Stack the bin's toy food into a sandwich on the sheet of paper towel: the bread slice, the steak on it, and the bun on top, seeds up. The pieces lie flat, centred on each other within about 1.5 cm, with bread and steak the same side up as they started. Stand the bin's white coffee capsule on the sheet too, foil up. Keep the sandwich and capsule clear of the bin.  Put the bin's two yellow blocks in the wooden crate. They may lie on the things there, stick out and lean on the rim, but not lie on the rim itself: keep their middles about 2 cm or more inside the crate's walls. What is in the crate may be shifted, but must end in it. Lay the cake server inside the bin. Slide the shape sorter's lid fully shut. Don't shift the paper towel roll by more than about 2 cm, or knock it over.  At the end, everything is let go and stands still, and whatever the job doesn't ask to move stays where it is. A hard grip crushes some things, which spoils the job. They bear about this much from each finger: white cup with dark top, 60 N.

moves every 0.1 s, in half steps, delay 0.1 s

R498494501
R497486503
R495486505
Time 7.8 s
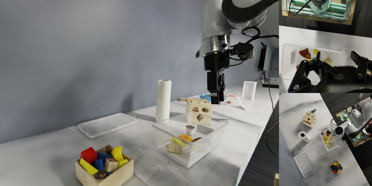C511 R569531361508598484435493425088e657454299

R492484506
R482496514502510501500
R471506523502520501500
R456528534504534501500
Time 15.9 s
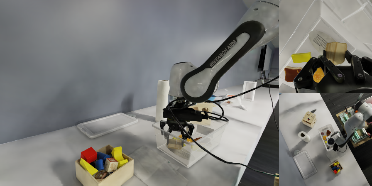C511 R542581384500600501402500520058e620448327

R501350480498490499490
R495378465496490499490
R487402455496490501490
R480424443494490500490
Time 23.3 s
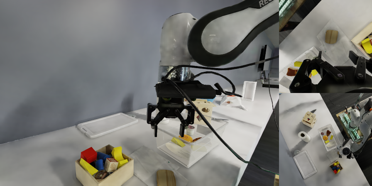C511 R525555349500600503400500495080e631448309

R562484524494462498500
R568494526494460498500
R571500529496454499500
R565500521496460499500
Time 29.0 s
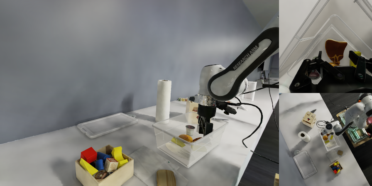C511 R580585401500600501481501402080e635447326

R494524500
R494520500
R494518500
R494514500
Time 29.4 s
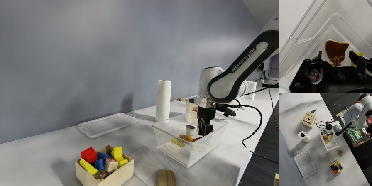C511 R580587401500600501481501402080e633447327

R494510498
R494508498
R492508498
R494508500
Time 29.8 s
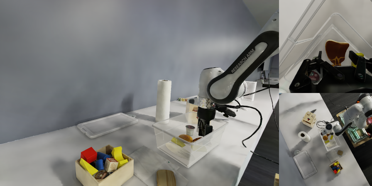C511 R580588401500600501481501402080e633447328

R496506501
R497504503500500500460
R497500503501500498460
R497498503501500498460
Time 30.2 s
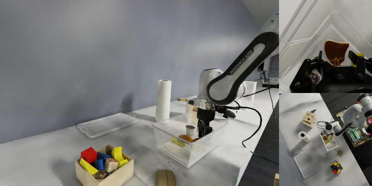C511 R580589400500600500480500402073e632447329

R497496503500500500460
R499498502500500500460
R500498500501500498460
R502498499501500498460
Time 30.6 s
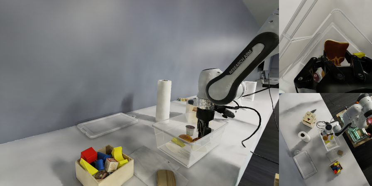C511 R579589401500600500480500402056e632447329

R502498499501500498460
hold
hold
hold
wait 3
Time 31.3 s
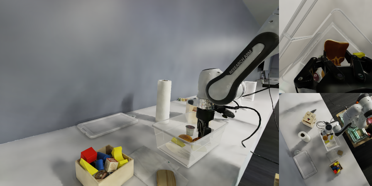C511 R579589401500600501481501402056e632447329

hold
hold
hold
hold
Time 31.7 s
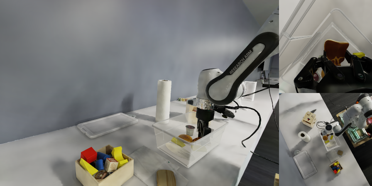C511 R579589401500600501481501402056e632447329

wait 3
R497470497
R491442494
R478412482
R466392471501502502490
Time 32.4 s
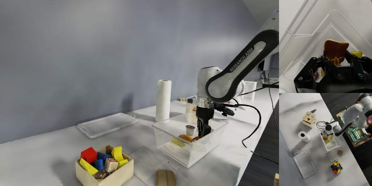C511 R579586400501600500480500402056e634447327

R446382447
R429382425501504504490
R409392406499504504490
R398402393498504506490
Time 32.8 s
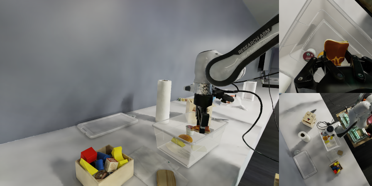C511 R572569394502600501479502402056e641447317

R405424399497504505490
R414444409497502505490
R424456420495502505490
R441472439493502504490
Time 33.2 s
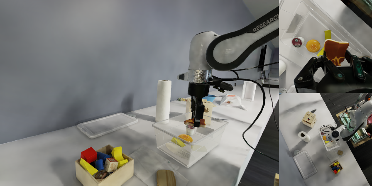C511 R559557381502600503478503403056e646449310

R441472441493502504490
R436470438493502504490
R428466429493502504490
R436472436493502502490
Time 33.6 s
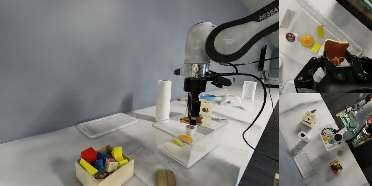C511 R552552373501600503477503403056e647449310

R434472435493502502490
R432472435493502502490
R426470429493502502490
R434478437491502502490
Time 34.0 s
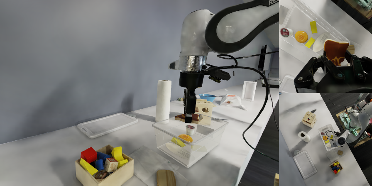C511 R544546365501600504475504403056e646449309

R430482434491502502490
R427486431491502502490
R436492444491500502490
R440502445489500501490
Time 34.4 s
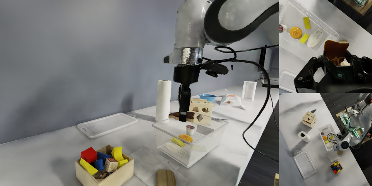C511 R537542357500600505474505404056e644448310

R443510448489500501490
R443526448489500501490
R444536446490500499490
R443560448491502502490
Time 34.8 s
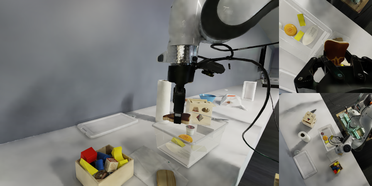C511 R531542352501600504474504404056e641448311

R442580452491502504490
R449570464493502504490
R460582471493502504490
R469592477492502506490
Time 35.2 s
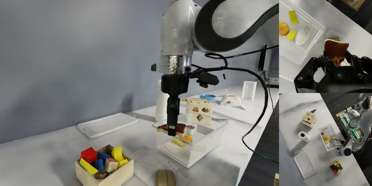C511 R526550347503600503473503404056e635447314

R472604480494502507490
R478592482495500505490
R481596485497500505490
R483596487497500505490
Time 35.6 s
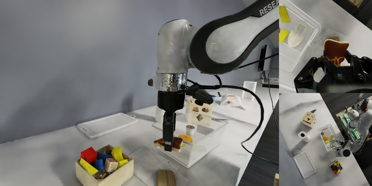C511 R525561345502600501472502404056e629447318

R484596492
R487580493
R487572495
R487562495
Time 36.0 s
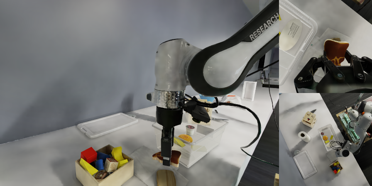C511 R524572344502600500472501404056e623447321

R489556495
R489552495
R491542496
R490538497
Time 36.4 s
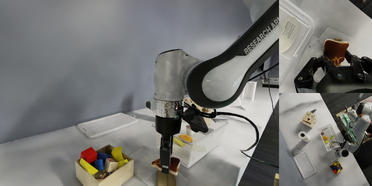C511 R524578344502600500472501404056e619448323

R490536497
R490536497
R492536498
R493536496
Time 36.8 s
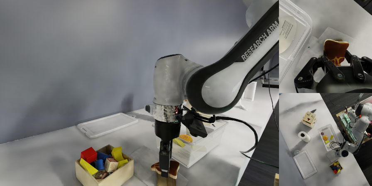C511 R523581344502600500472501404056e617448325

R493530496
R492524498
R492520498
R492518498
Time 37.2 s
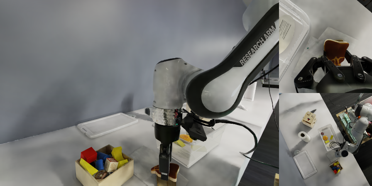C511 R523583344502600500472501404056e615448326

R492516498
R494516498
R497514497
R499512498
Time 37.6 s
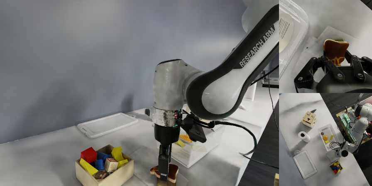C511 R523585344501600500472500404056e615448326

R498506499
hold
hold
hold
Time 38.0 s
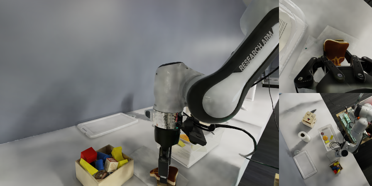C511 R522586344500600500472500404056e614449326

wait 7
R500502500
R500508500
R500508500
R500508500
R500508500500500500522
R500508500500500500522
R501508498500500500522
R501506498500500500516
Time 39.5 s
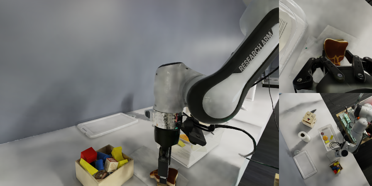C511 R522586344500600500472500404066e614449327

R501504498500500500507
hold
hold
hold
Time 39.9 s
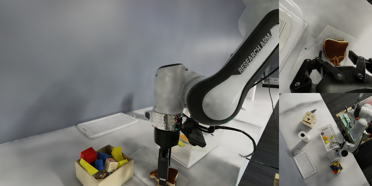C511 R522587344500600500472500404078e614449327

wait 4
R502470501
R502440501
R502392501
R505350497501502498500
R509334498501508498500
R513334497500512500500
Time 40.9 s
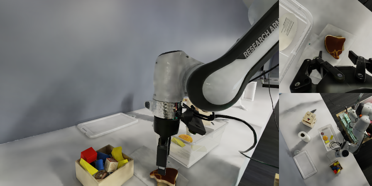C511 R521576345499600502470502405078e620448323

R522364502498514499500
R529390510498516499500
R535416524497516497482
R539432533495516497482
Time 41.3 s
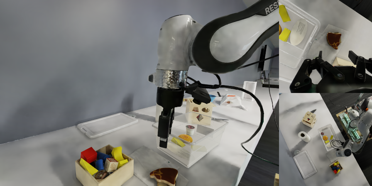C511 R523556347498600506464504407077e631447316

R548444548495516497484
R553452557496516499494
R549462550496514499500
R556474554496512499500
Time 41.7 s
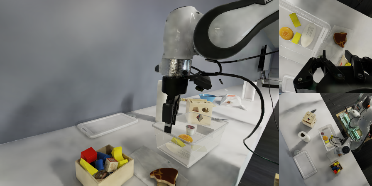C511 R528550356498600507456505410060e636447313

R561484557499512498500
R569492568499512498500
R560492555499508498500
R560496557499508498500
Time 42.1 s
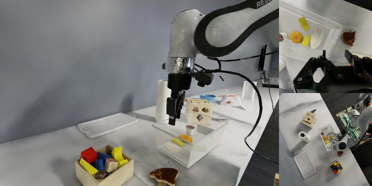C511 R534548366498600507448505415060e638447312

R559500559501508498500
R561504566501510498500
R552504555500508500500
R551506559500508500500
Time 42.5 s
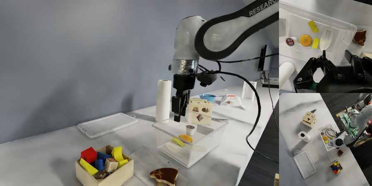C511 R542549376501600508442507419060e639448312

R550506563501508502500
R554508572501510502500
R544506559501508502500
R546508562501508502500
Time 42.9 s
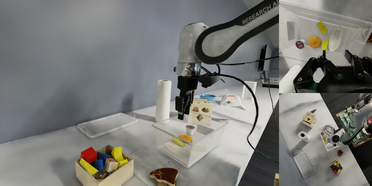C511 R549551386502600510436508424060e639447312

R545508564502508501500
R552512571502510501500
R542510561502508501500
R541516564500508500500
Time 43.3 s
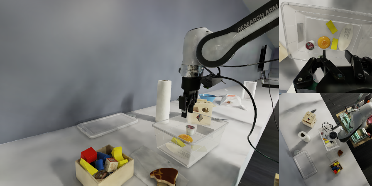C511 R557552395502599512430510429060e639447312

R541520566500508500500
R546522576500510500500
R539520566500508500500
R537528565500508500500
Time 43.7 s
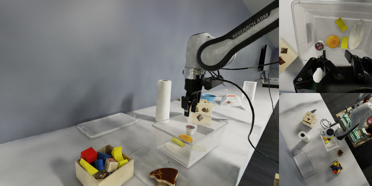C511 R564555405503599514426512434060e637447315

R532530560500508500500
R530532558500508500500
R520524542
R516526535500504500500
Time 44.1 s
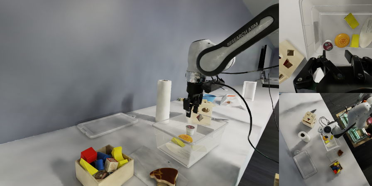C511 R569559413504599515422512438060e635447318

R509526527500504500500
R509526527
R508524523498504499500
R508524519
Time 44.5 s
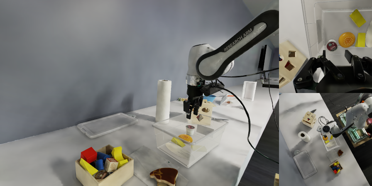C511 R571563417505599515421513440060e633446321

R505522514
R503520511
R503520511
R504520509
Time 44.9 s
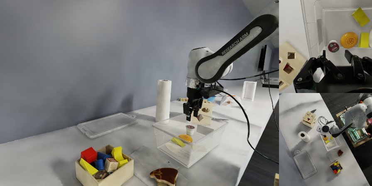C511 R572566418505599514421513441060e631446324

R504518509
R504512507
R504508507
R504504507
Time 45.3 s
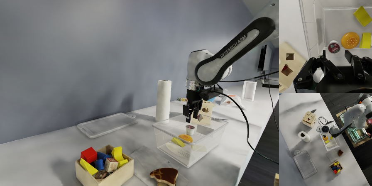C511 R572568418505599514421513441060e630447325

R505502505
R505502505
R503502505
R503502505
hold
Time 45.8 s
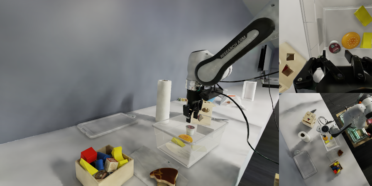C511 R572568419505599514420513441060e630447326

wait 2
R496498499
R496498499
R496498499
hold
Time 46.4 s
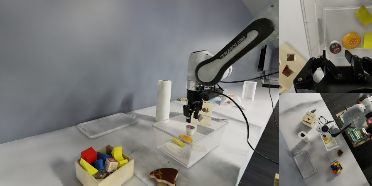C511 R572569419505599514420513441060e630447326

hold
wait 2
R499518502
R499534502
R500546500
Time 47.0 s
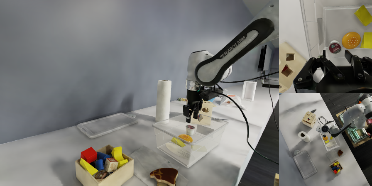C511 R572569419505599514420512441060e630447327

R502546499
R503542497
R503534497
R505530497
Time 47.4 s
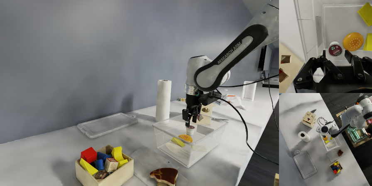C511 R572575419505599514421512440060e627447330

R505526497
R505524495
R505524495
R505524495502506501500
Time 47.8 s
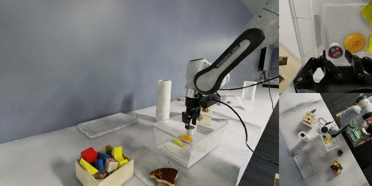C511 R571578420505599514422512439060e626447332

R505518495502506501500
R505514495502506501500
R507508496
R507506498
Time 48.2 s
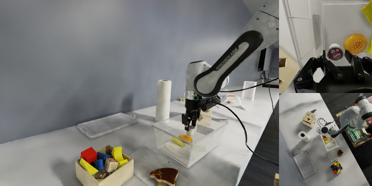C511 R571580419505599514422512439060e625447333

R507504496
R507504496
R507504496502504501460
R505502497502502501460
